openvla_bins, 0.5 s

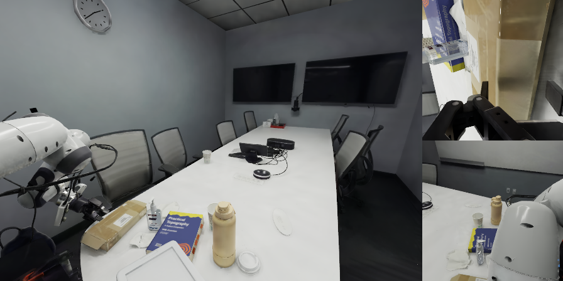R -540 388 867, 86 49 11, -50 78 38, 68. Camera 653, -1 -96 -27

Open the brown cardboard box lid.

139 129 124 128 128 128 197
